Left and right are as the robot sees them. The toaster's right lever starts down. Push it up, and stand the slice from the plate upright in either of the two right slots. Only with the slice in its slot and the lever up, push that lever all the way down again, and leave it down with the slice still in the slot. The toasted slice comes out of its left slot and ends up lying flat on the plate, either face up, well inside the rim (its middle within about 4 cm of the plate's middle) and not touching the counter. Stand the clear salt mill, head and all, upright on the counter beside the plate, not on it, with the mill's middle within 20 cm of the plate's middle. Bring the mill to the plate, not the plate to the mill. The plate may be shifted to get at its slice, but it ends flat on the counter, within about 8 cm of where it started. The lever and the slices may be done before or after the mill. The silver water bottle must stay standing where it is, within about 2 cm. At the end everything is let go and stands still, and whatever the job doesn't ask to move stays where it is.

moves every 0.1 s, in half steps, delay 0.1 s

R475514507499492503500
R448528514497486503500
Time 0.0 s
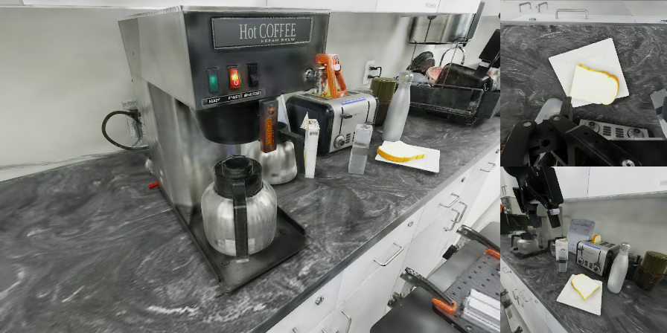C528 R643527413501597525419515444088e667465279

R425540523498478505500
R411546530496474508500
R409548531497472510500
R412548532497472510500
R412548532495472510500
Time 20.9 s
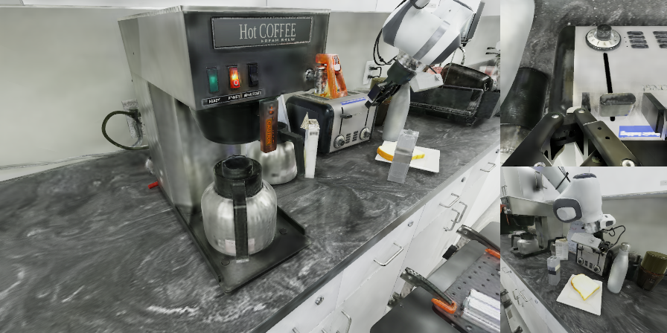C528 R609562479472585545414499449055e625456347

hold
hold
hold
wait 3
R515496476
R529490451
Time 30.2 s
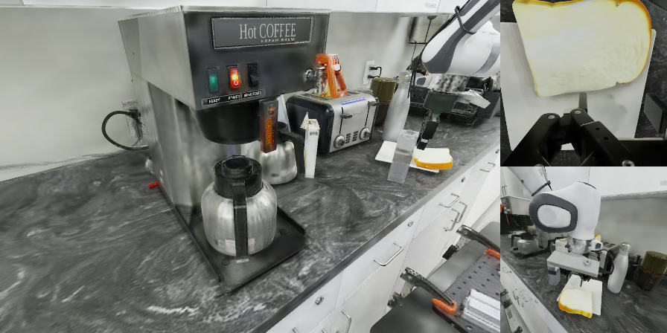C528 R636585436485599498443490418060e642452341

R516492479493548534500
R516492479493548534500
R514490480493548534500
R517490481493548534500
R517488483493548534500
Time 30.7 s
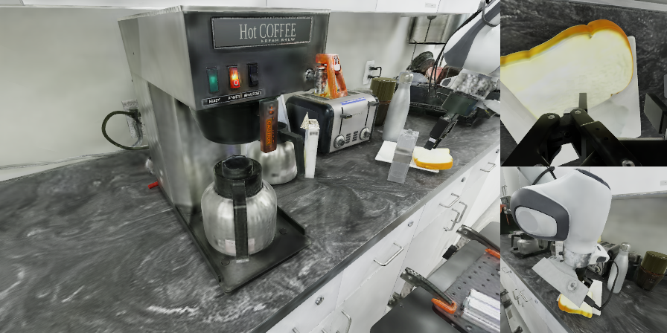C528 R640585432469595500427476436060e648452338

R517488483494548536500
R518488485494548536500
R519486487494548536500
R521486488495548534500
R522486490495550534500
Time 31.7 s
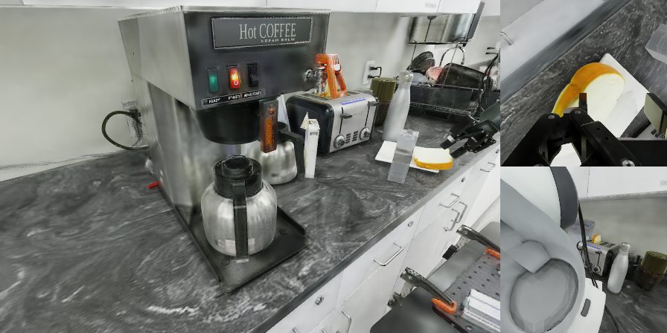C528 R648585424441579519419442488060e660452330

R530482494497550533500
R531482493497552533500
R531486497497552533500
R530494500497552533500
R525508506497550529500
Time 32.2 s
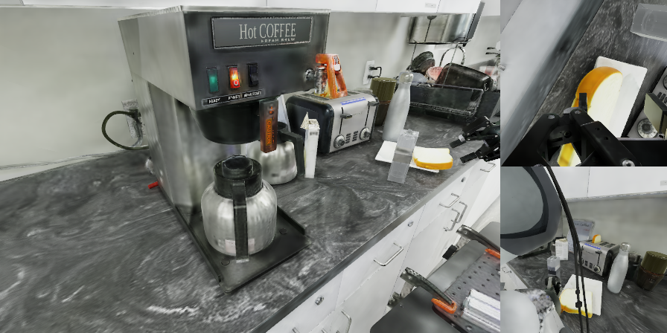C528 R652584420434567533432427513060e667453324

R520518510498546524500
R516522515498538518500
R517524517500530513500
R519522519500526506500
R526522518501524504500e503502526
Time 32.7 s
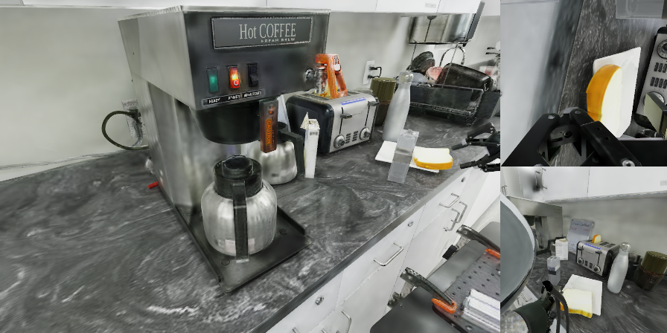C528 R651587419432557547452418530060e671455324

R528520520501524502500e511506519
R530522519503522501500
R530518519504520499500
R531510521505516496500
R531504521506512494500
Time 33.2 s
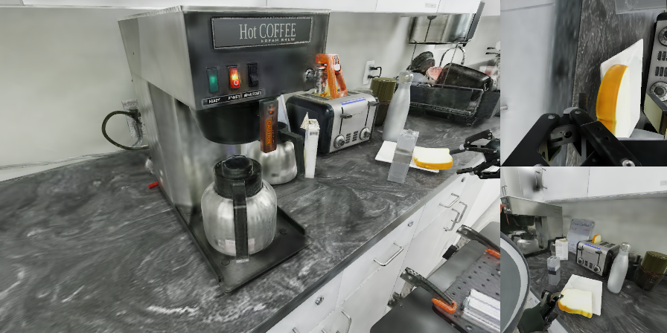C528 R650591419433553552461416537060e674456326

R533500522506508492500
R533500522505508490500
R533500522505508490500
R531498521506506492500
R522496515504504494500
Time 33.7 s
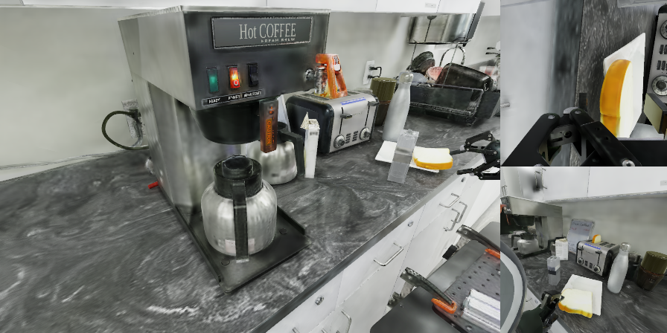C528 R652592420436554554461416537060e676457326

R514496510
R506498506
hold
hold
hold
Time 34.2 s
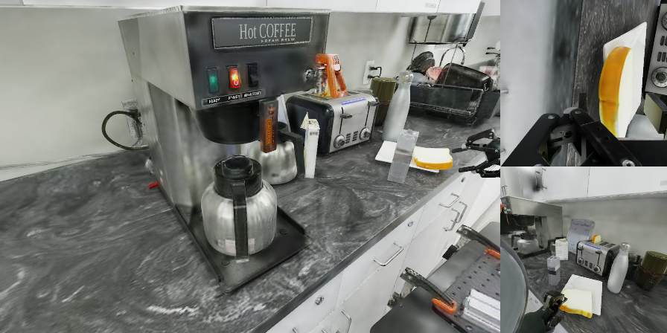C528 R654591422437554556460416536060e676457326

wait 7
R487504507
R474508516
R466508525
R462506531
R467500533
R470498534
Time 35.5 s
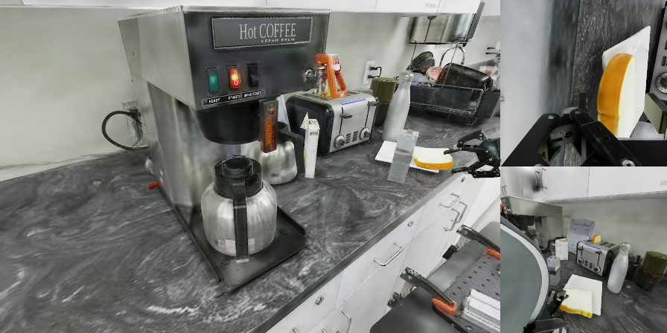C528 R649593425438556555458417538060e677457329

R482496526
R490494519
R497494514503504503500
R501494510
R500484511505502502485
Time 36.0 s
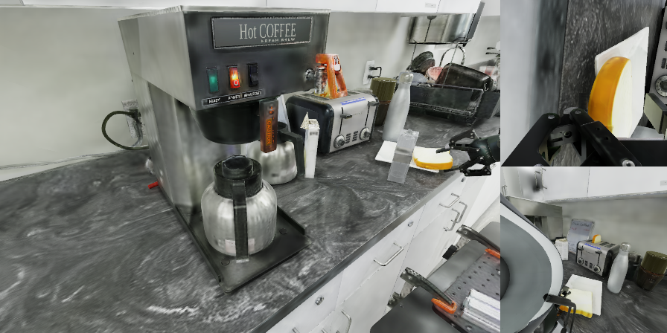C528 R647593427438556555459417538060e678458331

R499474509505500502485
R496458512505500502460
R493446511503502503460
R492438507501502504460
R489438500497500503462
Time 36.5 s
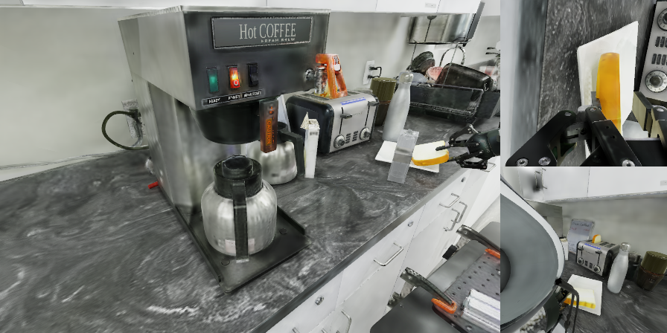C528 R647588430439555557459416536034e677457328

R487442492495500504471
R487446488494498502481
R490440484494498502488
R492430484497498503488
R494444483499500504488
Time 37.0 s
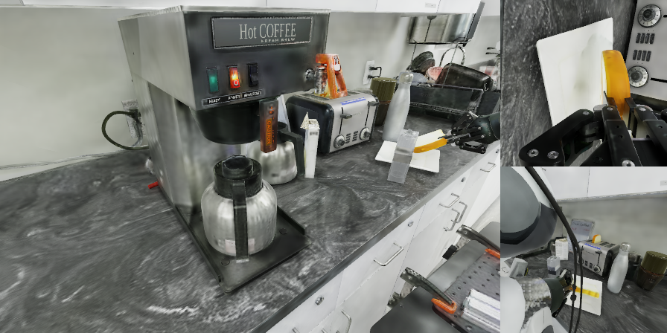C528 R645576432439556556458417537012e673455318

R496462482
R493482481
R491494480
R491498480
R492500484
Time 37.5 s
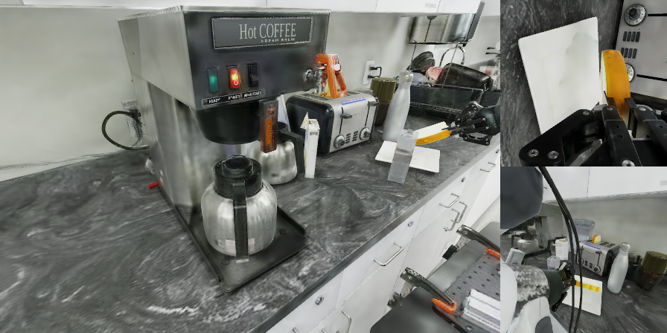C528 R645571432439554558460416536012e674457311

R496500489
R498500494
hold
hold
hold
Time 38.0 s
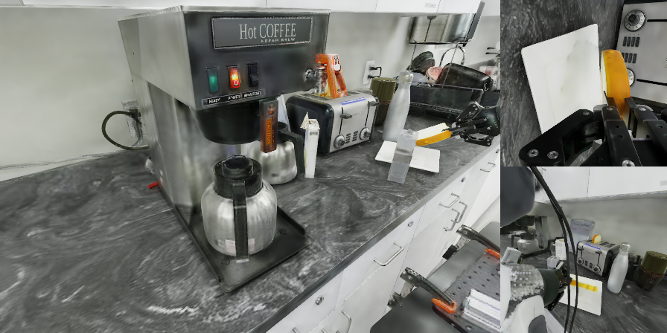C528 R645571430438554557460416537012e674457308

hold
R494478508491506512490
R488454515485514524490
R484432521481520535490
R481416524481522543490
R480410526483522547490
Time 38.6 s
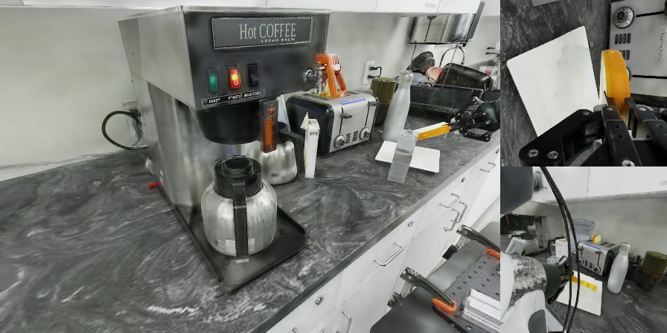C528 R643566431437553557472416546012e674458306

R479408525481522549490
R477408525481522549490
R475408524480522550490
R473408527480522550490
R472408529480524550490
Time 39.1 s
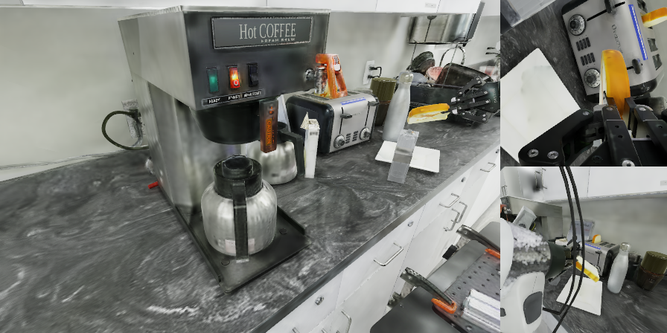C528 R640552435434544561502420559012e675460299

R468414535480524552490
R466420542480524552490
R463430551478524550490e492488524
R458436562478524550490e491484539
R450446575477524549490
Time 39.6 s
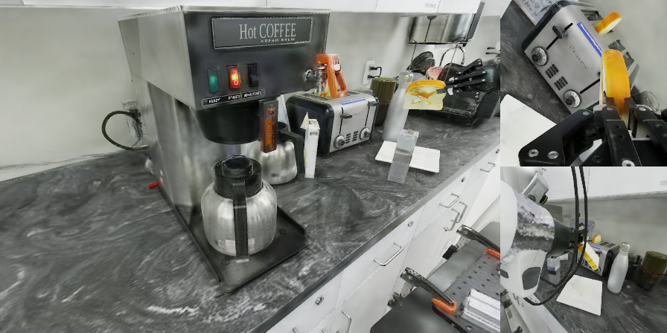C528 R635536441433531568537435566012e675460297

R446456585476524547490
R445468596474524546490
R445476602472524542490
R460488584479518529490
R461490588480518528490
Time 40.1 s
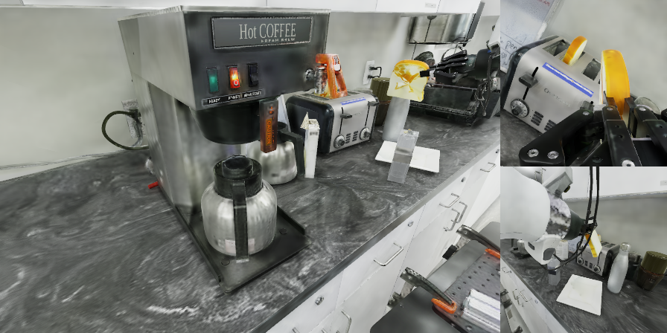C528 R627528451435522573560456567012e674458304

R461486593479522531490
R468490577483518525490
R461490586483516525490
R457490594483518525490
R457490594485518524490
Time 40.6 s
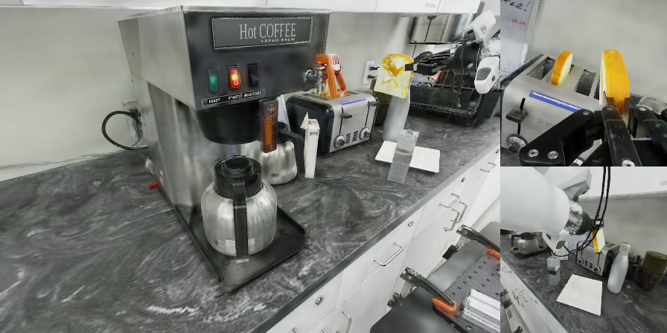C528 R621525462439519577573475564012e668454315

R450496603487516522490
R447500608490514519490
R444502616492512518490
R454502597496508512490
R454506602497508510490
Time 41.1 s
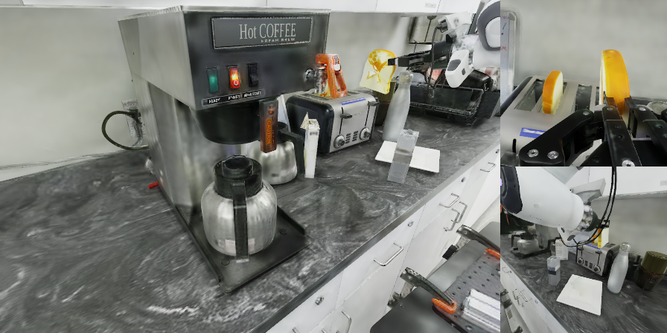C528 R613523475443518580580492559012e657451327

R452506604499508509490
R448504610499506509490
R453506595500504506490
R456508590501504504490
R459506581503504503490
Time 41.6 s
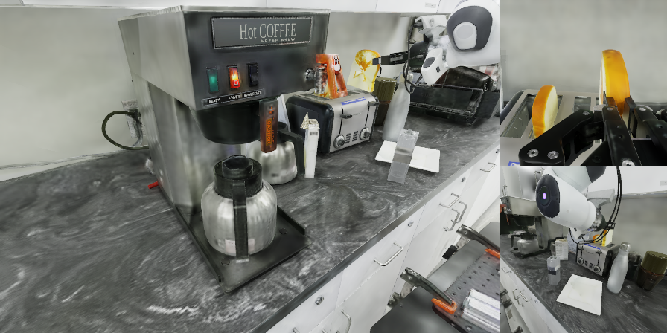C528 R607524487445518581582498557012e644452338

R461502576504504505490
R462500567504502505490
R464500560505502502490
R468500552
R467498546505502502490
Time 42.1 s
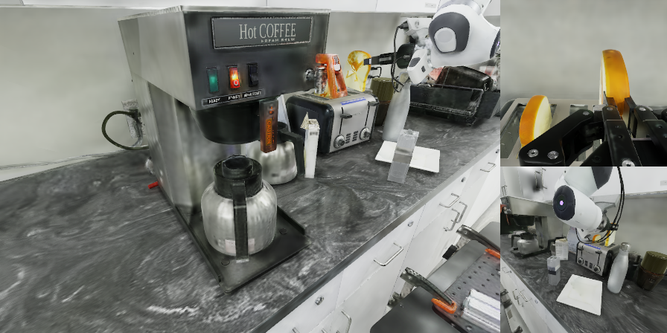C528 R603525496446519582584500555012e635454345

R468498541506500504490
R467498539506500504490
R465498540506500504490
R468498535
R470498530
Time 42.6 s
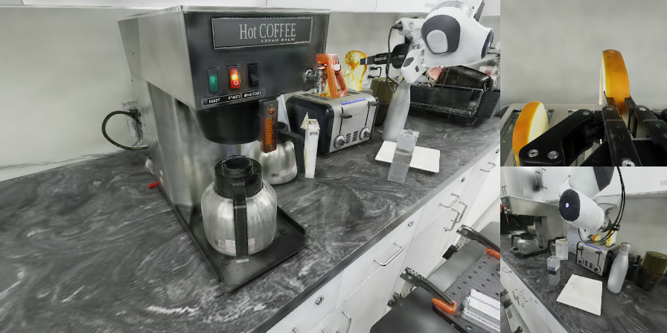C528 R602526500447518583584501554012e630455348

R473498525
R476496521505498502490
R481500518
R488502513
R494500506
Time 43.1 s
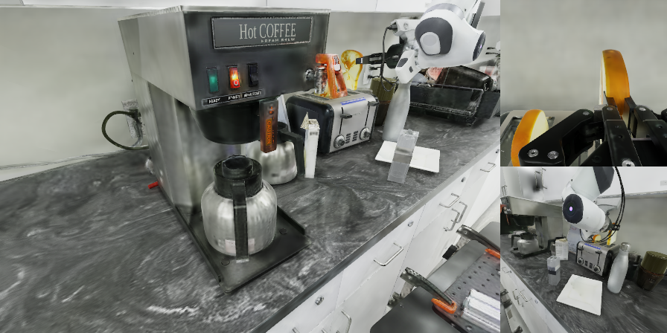C528 R599525502446516583584501554012e628456350

hold
R504496499
R506496498
R505496496
R502498495
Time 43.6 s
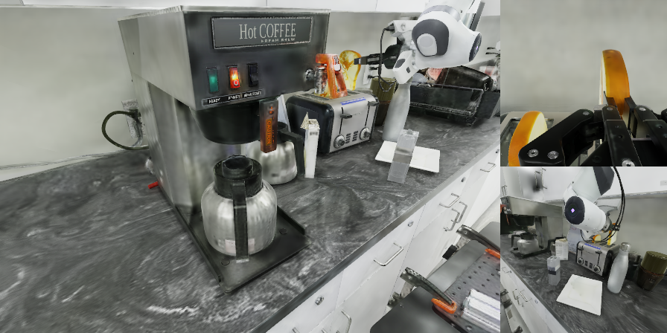C528 R598526503446516583584501554012e626457351

R501498496
R498500494
R500500494
R501500496
R501500496
R501500496
R501510496497500499490
R502518493493500498490
R499534498490500495490
R498546501487500492490
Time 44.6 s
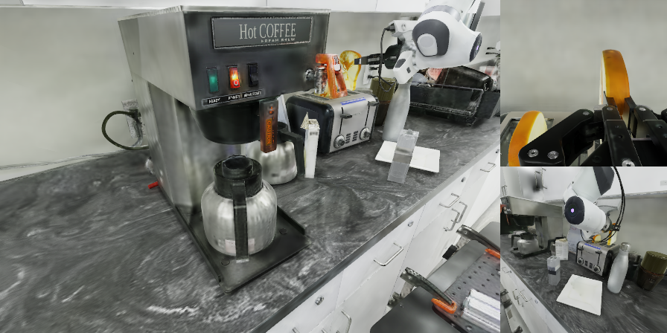C528 R598526503446516583584502554012e626457351

R495562504486500490490
R494572508485500488490
R495582510487500488490
R495580510488500490490
R496572512490500491490
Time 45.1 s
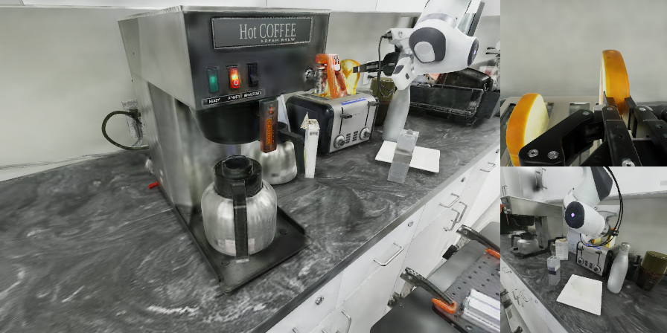C528 R598534503447522582584503554012e623459353

R496552512494500494490
R497544514496500495490
R497536514
R497534516
R499532515
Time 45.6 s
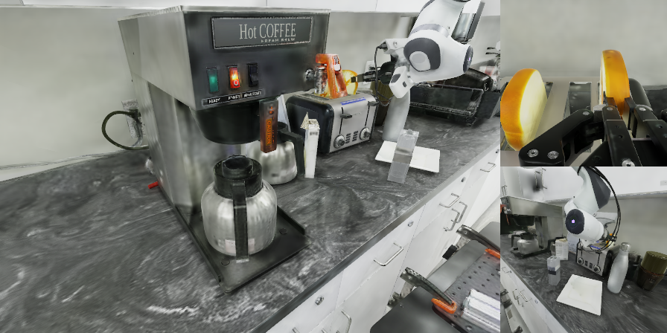C528 R597543503447527581584502554012e620461355

R500532517497500499490
R502532516
R502532516
R502526516
R502520516
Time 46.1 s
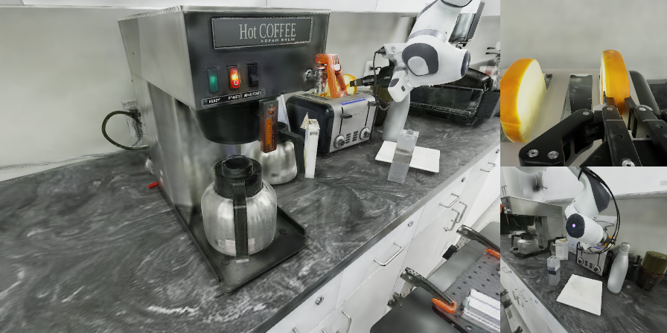C528 R597546503447528580584502555012e618462357

R502516516
R502512516
R501510515
R500506513499502498530
R498504507499502498530
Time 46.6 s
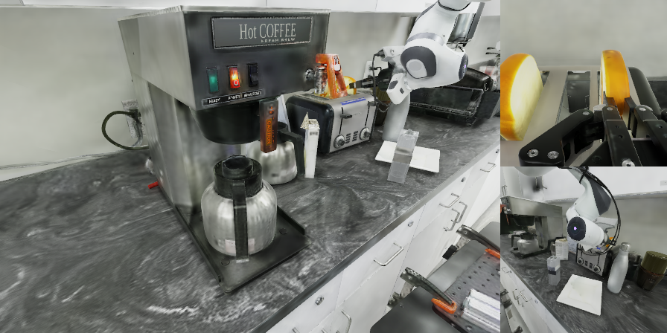C528 R597548504447528580584503555013e618463359

R499500503499500498529
R500500500499500498526
R504500499499502498518
R503500497499502498509
R503502497
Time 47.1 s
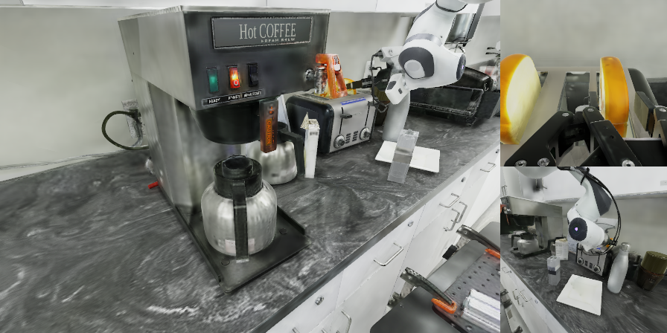C528 R597548505447528580584502555042e617464359

R503502497
hold
hold
hold
R497498497
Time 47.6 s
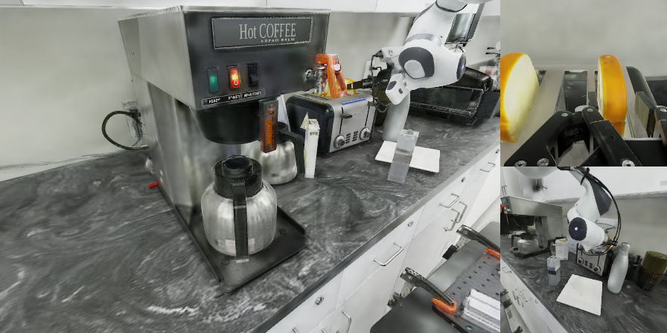C528 R598549505448528580584502554042e617464359

R497498497
R497496497
R499496496
R499496498
R499496498
R499496498
R499496498
R501496497
hold
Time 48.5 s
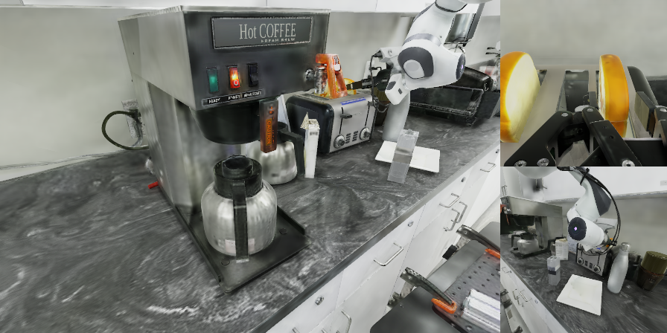C528 R597549505448528581584502554042e617464359

hold
hold
hold
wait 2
R516498473
R532496446
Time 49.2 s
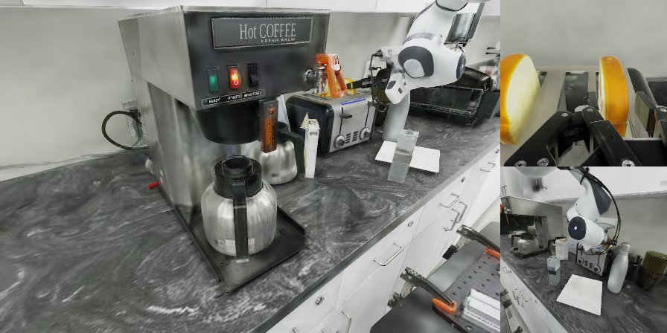C528 R597548505448528581584501554042e618463358

R538492433
R542492417492498496487
R540492405485498493487
R530492413484498491491
R525496410474498486482
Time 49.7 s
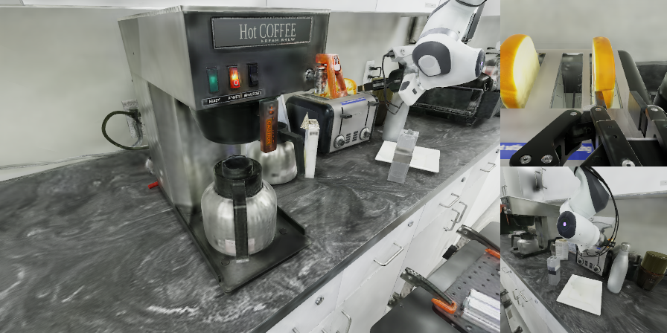C528 R605549495451534580586501552030e625458352

R526502406466498482483
R521516416460500478470
R515524429460500478478
R502542459466500482487
R492560484474502488500
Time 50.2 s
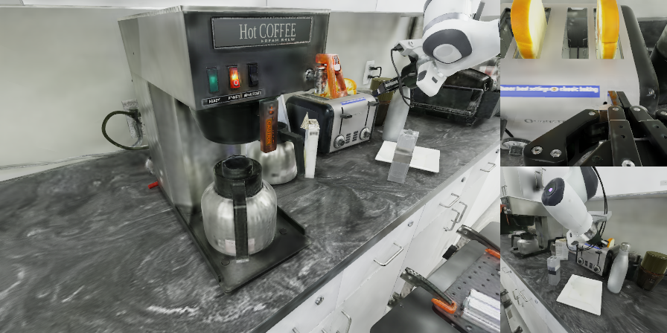C528 R610552479459558570586499551000e633454344

R493580498483502493500
R497596503489502493500
R500606506492502496500
R499610509
R502612512
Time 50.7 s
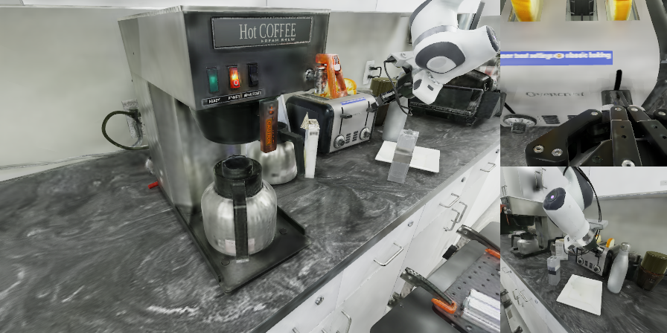C528 R609565477462564567587500550000e628456347

R505612513
R506584517
R507562514
R507550514
R504534516
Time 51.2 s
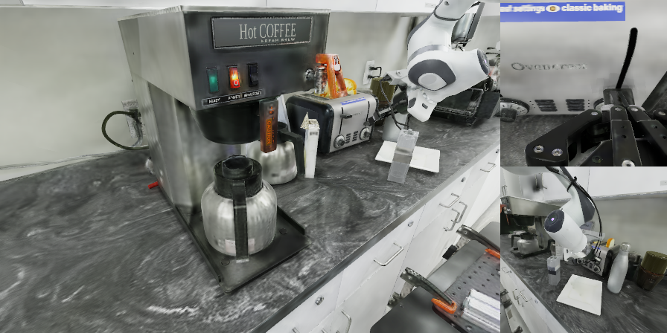C528 R610576476462564567587500550000e621459352

R500500500500500500500
hold
hold
hold
R502460499503500501530
R504418499503500501530
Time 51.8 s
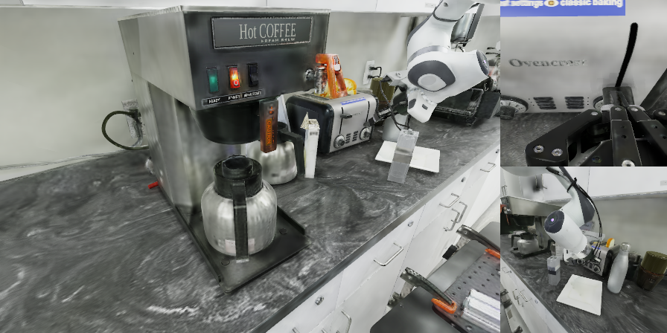C528 R610576476462564567587500549002e622459351

R492388496516498509527
R482372492526498518518
R476376485537496525509
R477388476539496526500
R484422478529496521500
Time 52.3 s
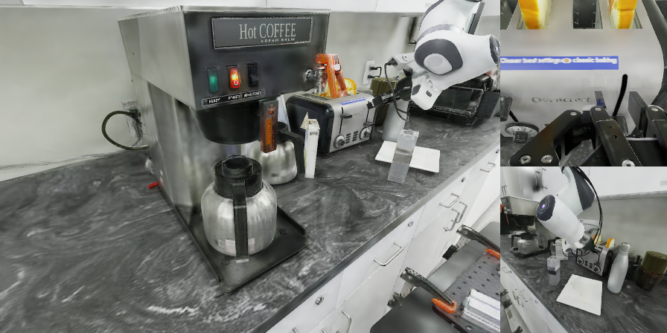C528 R607559476460554574587499549030e631454345

R489448487521496516500
R494470494512496510500
R494482502508496506500
R496488506506498504500
R496488508506498504500
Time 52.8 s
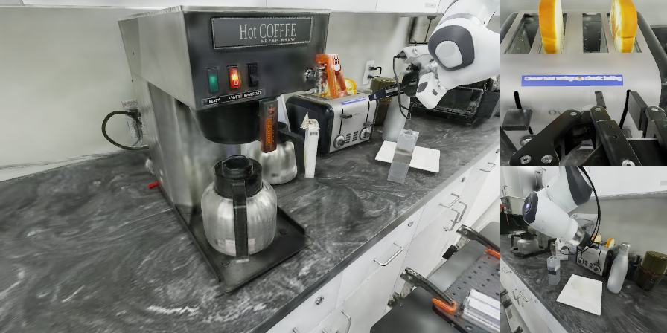C528 R606552473456545578587500550030e640452339

R498490507506498504500
R502494506
R503498501
hold
hold
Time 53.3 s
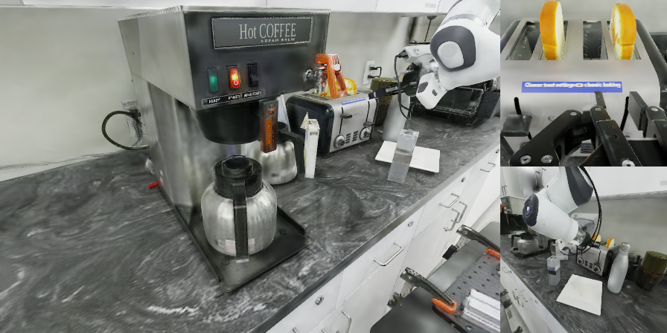C528 R606551474454542578586500551030e640452339

hold
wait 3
R471494502505500502512
R441490502510500505512
R420490501513500508509
R408494503513500508512
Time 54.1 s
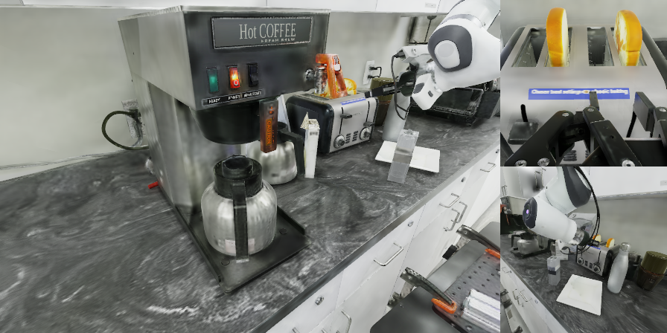C528 R601550474454538580587500550042e639452339

R405498507513500508511
R410502511513500506511
R417510534510500503508
R422516556506500500500
R436518563
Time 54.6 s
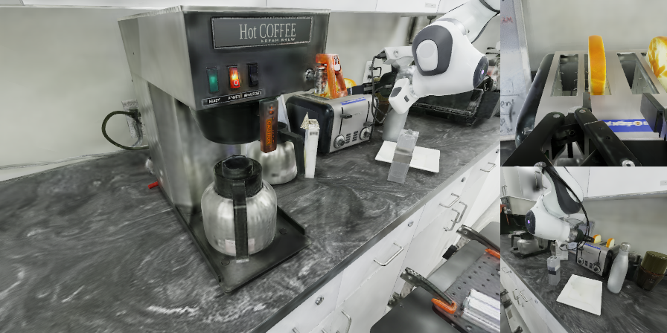C528 R585546474451527583586502550055e635452340

R440524581
R439528592
R451530577
R454534574495500498492
R457538571493500498492
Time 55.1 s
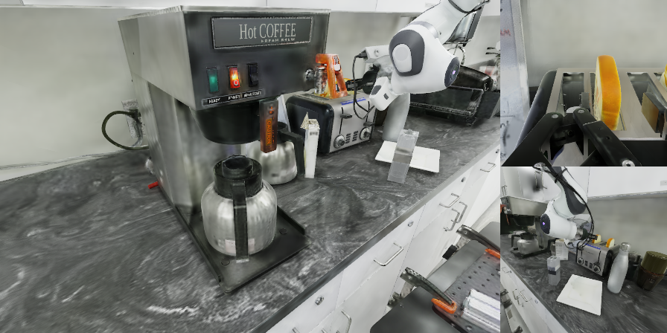C528 R577545485451524584586499551055e624456346

R467534556494500500495
R477534542494500500500
R487534528493500498460
R492530520493502498460
R493528517494500500460
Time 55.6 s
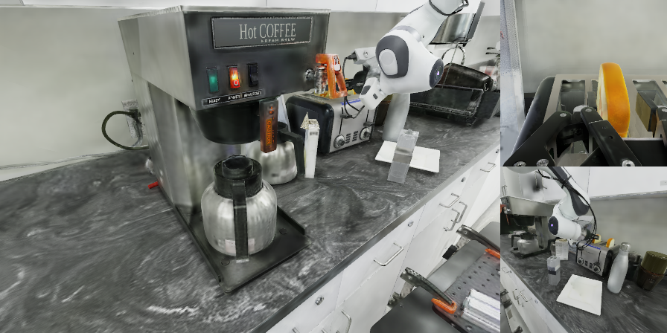C528 R573546491451524584586498551040e617460350

R493526515494500500465
R494526513494500500474
R494522508495500498483
R495518504495500498487
R498512501497500497487
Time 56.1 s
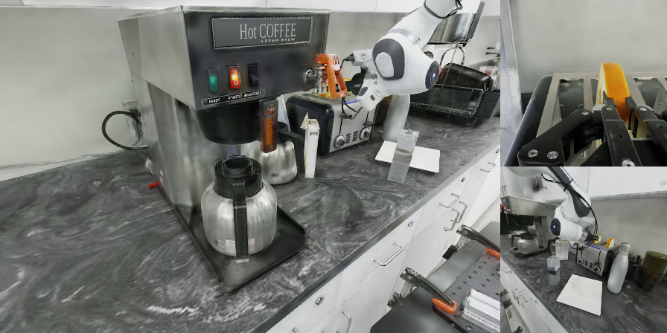C528 R572548493451525584587500550013e615461352

R499508498497500497487
R501506496
R501506496
R502506495
R502506495
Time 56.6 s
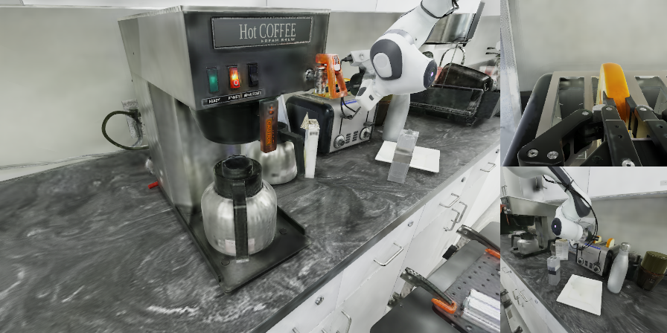C528 R572549494452526584587500550013e614461352

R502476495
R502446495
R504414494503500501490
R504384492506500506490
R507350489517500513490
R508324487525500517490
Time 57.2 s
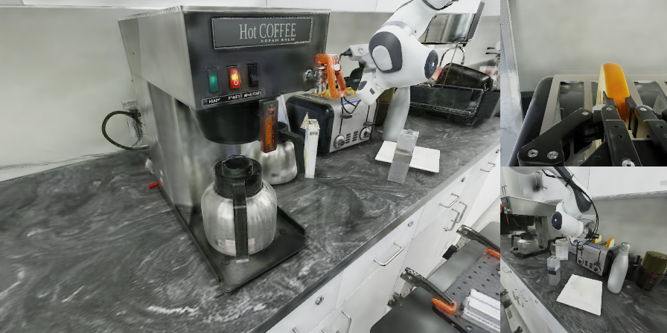C528 R572543494453529583587499550013e617460350

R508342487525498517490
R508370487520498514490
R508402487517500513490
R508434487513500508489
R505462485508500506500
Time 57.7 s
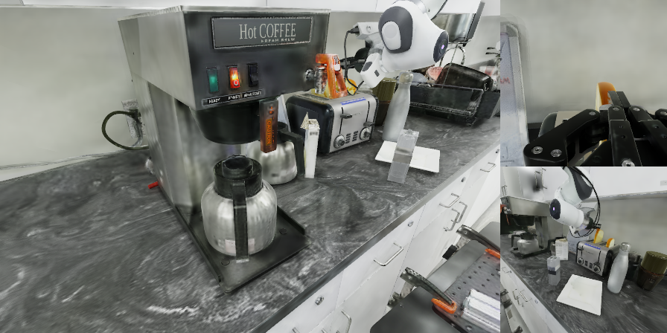C528 R572527494451520585587500550000e623456346

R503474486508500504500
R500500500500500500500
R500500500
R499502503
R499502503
